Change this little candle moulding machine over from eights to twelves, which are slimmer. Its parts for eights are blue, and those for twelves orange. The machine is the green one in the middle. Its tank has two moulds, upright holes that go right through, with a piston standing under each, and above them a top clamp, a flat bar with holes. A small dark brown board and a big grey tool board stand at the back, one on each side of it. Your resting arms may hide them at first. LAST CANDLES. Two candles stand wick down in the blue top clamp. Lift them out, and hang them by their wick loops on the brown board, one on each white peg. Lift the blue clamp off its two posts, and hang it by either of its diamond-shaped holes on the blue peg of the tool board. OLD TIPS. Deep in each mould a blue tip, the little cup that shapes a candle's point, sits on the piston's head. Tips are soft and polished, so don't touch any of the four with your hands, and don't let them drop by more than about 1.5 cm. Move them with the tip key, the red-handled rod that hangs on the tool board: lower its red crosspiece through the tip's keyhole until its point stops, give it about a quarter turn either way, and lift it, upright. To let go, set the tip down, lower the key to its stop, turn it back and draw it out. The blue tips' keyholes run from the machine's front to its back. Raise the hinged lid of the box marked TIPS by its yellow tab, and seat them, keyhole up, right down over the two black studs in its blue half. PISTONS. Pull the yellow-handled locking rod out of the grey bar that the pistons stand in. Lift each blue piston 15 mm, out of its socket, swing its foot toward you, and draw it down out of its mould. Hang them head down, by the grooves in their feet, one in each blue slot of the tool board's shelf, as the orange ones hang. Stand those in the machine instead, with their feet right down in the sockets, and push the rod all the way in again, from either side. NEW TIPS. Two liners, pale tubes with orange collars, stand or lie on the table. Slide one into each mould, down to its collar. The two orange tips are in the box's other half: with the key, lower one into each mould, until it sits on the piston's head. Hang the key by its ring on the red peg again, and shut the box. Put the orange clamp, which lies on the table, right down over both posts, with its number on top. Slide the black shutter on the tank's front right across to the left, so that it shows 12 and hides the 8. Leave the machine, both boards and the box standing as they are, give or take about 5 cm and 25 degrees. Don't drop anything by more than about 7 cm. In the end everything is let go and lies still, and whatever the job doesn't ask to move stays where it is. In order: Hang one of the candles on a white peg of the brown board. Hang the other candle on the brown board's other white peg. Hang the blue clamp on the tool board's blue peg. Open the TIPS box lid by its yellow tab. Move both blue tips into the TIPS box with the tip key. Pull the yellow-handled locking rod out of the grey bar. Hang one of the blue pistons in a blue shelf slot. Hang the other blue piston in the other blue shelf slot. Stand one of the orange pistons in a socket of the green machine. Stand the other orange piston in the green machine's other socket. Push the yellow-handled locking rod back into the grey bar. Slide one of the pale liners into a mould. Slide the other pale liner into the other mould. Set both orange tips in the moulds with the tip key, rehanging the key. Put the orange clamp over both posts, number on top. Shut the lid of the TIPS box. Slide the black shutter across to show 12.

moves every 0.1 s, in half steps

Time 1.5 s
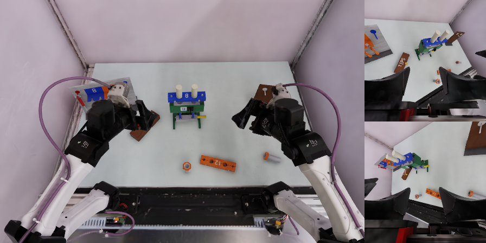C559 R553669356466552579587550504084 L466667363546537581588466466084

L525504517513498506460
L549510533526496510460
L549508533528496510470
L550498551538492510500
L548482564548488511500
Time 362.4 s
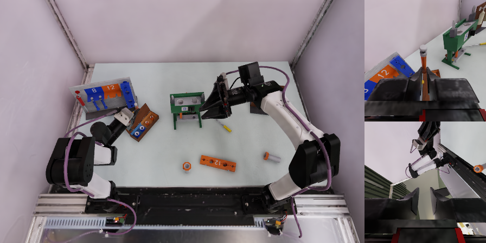C559 R515658356404525489527593476032 L454694387559491580577535447010

L561446477537514515492
L563448476539514514492
L561446477539512514492
L555452478534512513492
L561448477537512515492
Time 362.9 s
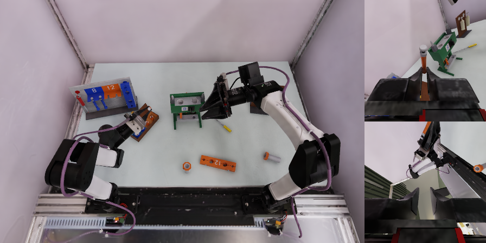C559 R515659356404525489527593476032 L468687381572483568565553445010

L561444477539512514492
L558450481534510513492
L560446483536512513492
L561442487536510513492
L557444491534510511492
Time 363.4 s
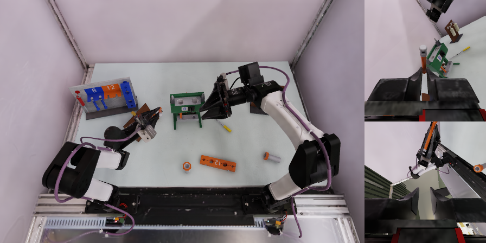C559 R515659356404525489527593476032 L478681375580478556554567449010

L565442488534512513492
L567444488535512515492
L563450489530512514492
L567450486532514513492
L565454486530514514492
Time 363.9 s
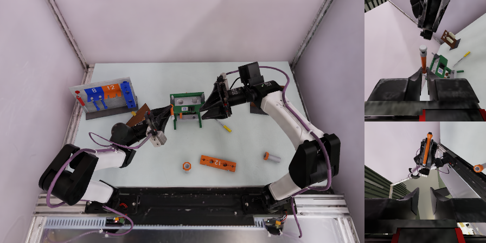C559 R515659356404525489527593476032 L490672371587476542542581459010

L567458486528514514492
L549466491520510511492
L540470494518508509492
L534472495515506508492
L538470494515506506492
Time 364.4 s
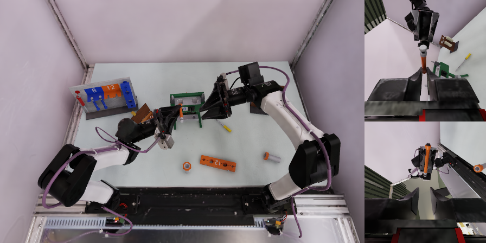C559 R515659356404525489527593476032 L500668368592478531532589468010

L537470492515506504492
L532470495513506504492
L526470498510504502492
L524470498510504502492
L524472496510504500492
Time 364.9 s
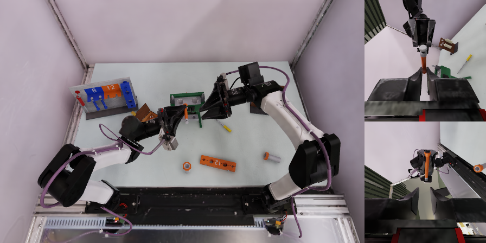C559 R515659356404525489527593476032 L504667366594480527528592472010

L526470496510506500492
L520472499508504499492
L516474502
L512480502
L512482502
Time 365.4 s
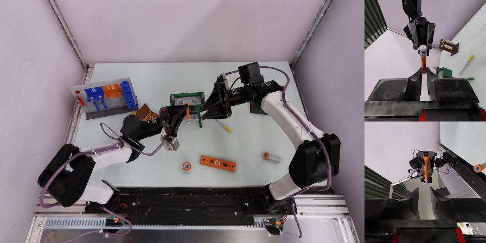C559 R515659356404525489527593476032 L505665366595480525526593474010

L512482502
L510480502
L509484503
L505492503
L503500504
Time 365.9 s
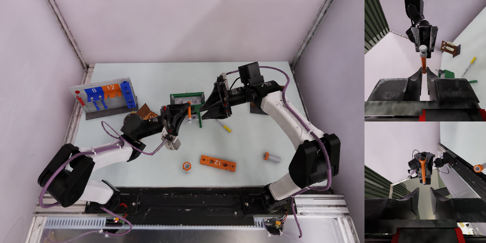C559 R515659356404525489527593476032 L507662365595478523527593476010

L501504504
L501504504
L501504504
L501504504
L501504504
L501504504
L501502504
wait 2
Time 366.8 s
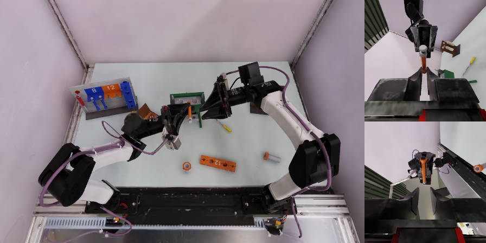C559 R515658356404525489527593476032 L507663366595479523527593475010

hold
hold
hold
R488502500
R476506500
R466508501500498502500
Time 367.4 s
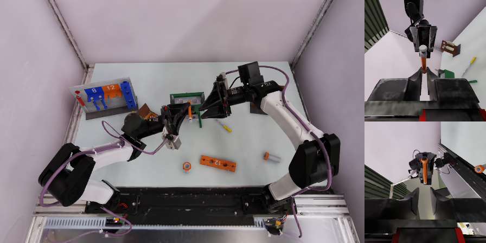C559 R514658356404524488526594476032 L507663366595479523527593475010

R461514498
R472520500
R476528504495504497500
R479532505495504495500
R476536504495504493500
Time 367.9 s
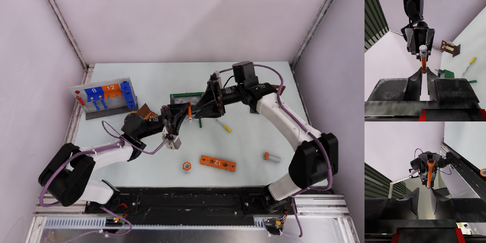C559 R509656355403522487524595478032 L507663366595479523527593475010

R476534502495504493500
R476538504495504493500
R476540504495506493500
R481540505495506493500
R485538506493506493500
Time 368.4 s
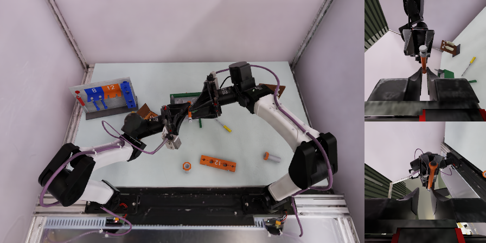C559 R506656355403521487524595479032 L507663366595479524527593475010

R486538504495504493500
R486538504495504493500
R488538504495504493500
R488538504495504493500
R488536504497504492500 L499498496
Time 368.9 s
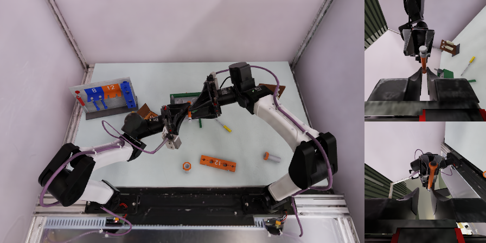C559 R506657355403521487524595478032 L507663366595480524527593474010

R488534502497504492500 L499496496
R490530501497502492500 L499494496
R490528500497502492500 L499492496
R492524501497502494500 L499492496
R503514504 L499496496
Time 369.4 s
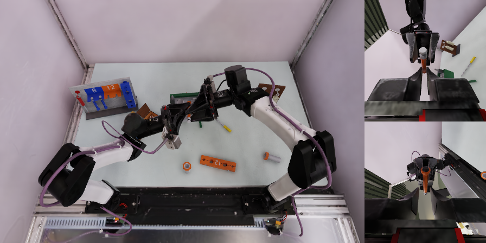C559 R504660355404524487527594477032 L507663366595479524527593474010

R507504507
R507496505
R504494501
R504494501
R504494501
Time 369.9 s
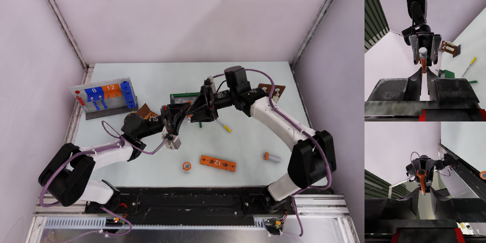C559 R504661355404525488527593476032 L507662366595478523527593475010

R504494501
R502496500
R502496498
R501496496
R501496496
R501496496
R500496498
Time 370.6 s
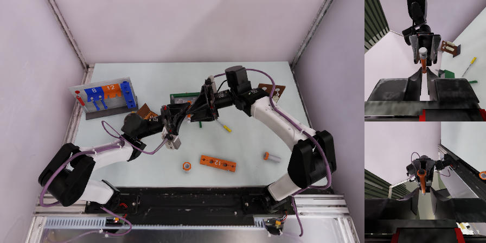C559 R504661355404525488527593476032 L507662366595478523527593475010

R500496498
hold
hold
hold
R500498500500500500468
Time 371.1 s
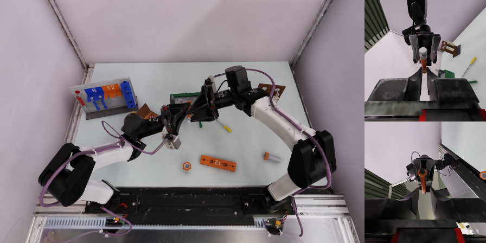C559 R504661355404524487527593476027 L507662366595478523527593475010

R500498500500500500468
R500498500500500500479
R500500500500500500491
R500500500500500500491
R500500500500500500491
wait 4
L498500500498498500516
L498500500498498500516
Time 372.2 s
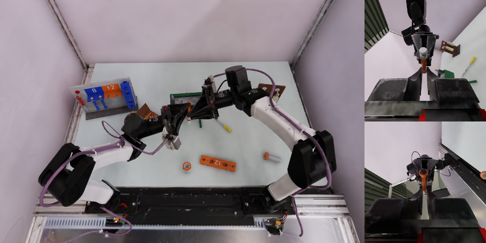C559 R504661355404524487526594476010 L507663366595479523527593475010

L498500500498498500514
hold
hold
hold
hold
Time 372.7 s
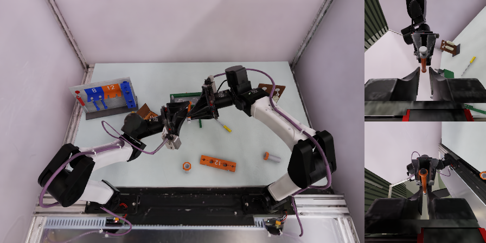C559 R504661355404524487526594476010 L507663366595479524527593475025

L481504493
L462510488502502500500
L441518487493502497500
L431512488487502494500
R515506504503504495491 L444508492476504489500
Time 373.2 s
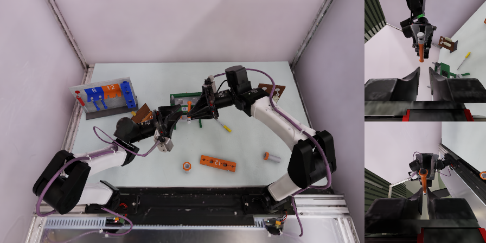C559 R504661355404524487526594477010 L498667365594481529528591470025

R529510508509506491491 L459506496467504485500
R530530512519510481491 L470510501459504484500
R522544513528516473491 L471516506453502485500
R510550513538518468491 L467516509449502483500
R508554515543522463491 L467518509447500484500
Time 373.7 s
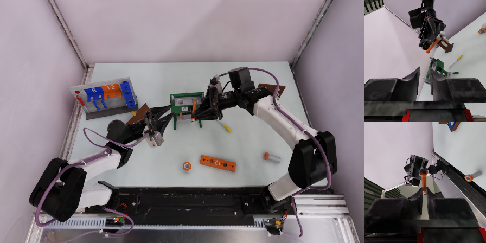C559 R508667358406534497534593485010 L491668366591479535537579451025

R508560513545522461491 L467528511443500486500
R506570511542522459491 L469534511441502487500
R508578515540524458491 L470534513441500487500
R509578521542526457491 L471536510441502487500
R510574525544526459491 L473536508441502487500
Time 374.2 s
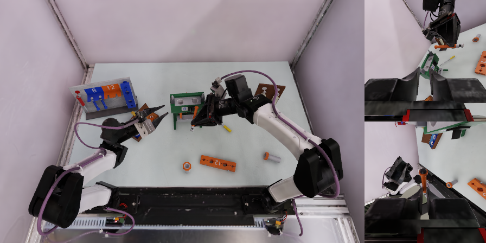C559 R509680358417553514554584499010 L484673370588484545546556431025

R509564531549526462491 L471534508441502485500
R509558535551526464491 L471532508441502485500
R510556539553528464491 L471530508443502484500
R512554541553528464491 L473526508443502484500
R513550545555528463491 L473520510445502484500
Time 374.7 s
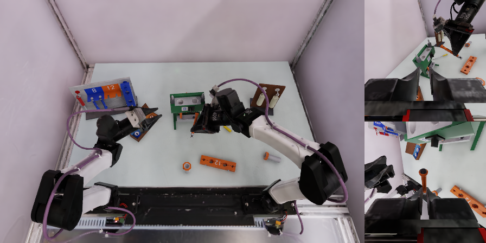C559 R509694359432565535572569511010 L477680372584493553553525419025

R515546546555530463491 L473514510447504484500
R515544548555530465491 L473506512449504483500
R516540550555532465491 L485496508466506487500
R518538550556532467491 L496494503479508493500
R518538552556532467491 L506492499489508496500
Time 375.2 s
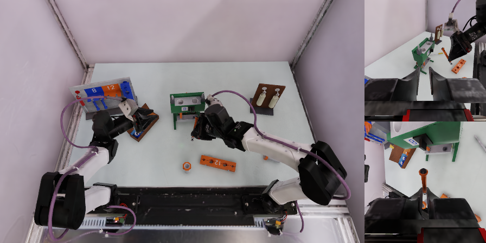C559 R510704362449566555584550518010 L472683373583500556556502417025

R518546550555532465491 L505486503496508499500
R520550550553534464491 L505480505502508498500
R519548548553534464491 L505478505504508499500
R521540547555534465491 L503480506504506499500
R523534545556534467491 L501492504
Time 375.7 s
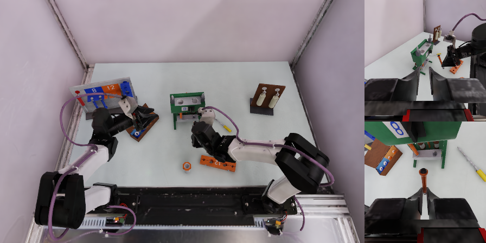C559 R511719366471558576595523519010 L473681373584500554554500416025

R523532545556534469491
R523528547556534469491 L500506500
R520508539545530479491 L498502500
R521492545538526486491 L498500500
R517476548531522493491
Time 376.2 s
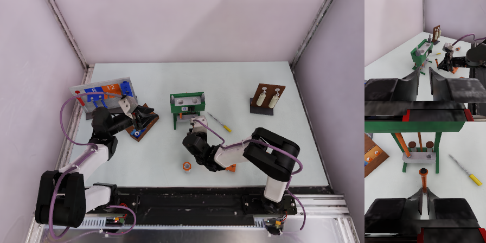C559 R511727370486545588599504514010 L473682373585501553553499415025

R516480550525520494491
R514486540519516495491
R512480541516516500491
R512478539514514500491
R508478537512514500491
